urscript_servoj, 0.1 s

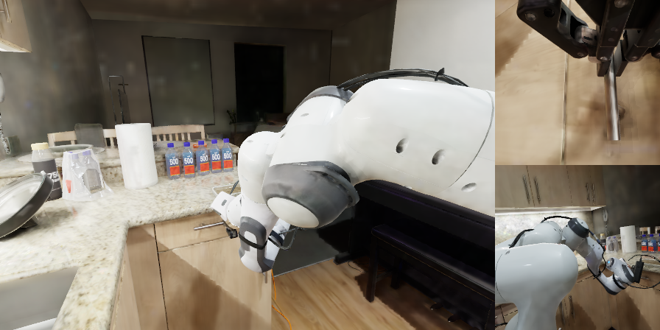R joints 43 72 -40 -95 3 207 -43, 802 131 -82, 83 -7 -55, 55 -5 83, 12. Camera 9 418 356, 87 -42 -25, -44 -90 -3
servoj([0.7560, 1.2637, -0.6988, -1.6619, 0.0580, 3.6061, -0.7436])
rq_move(220)

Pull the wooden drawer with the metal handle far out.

servoj([0.7582, 1.2526, -0.6932, -1.6739, 0.0500, 3.5975, -0.7441])
rq_move(255)
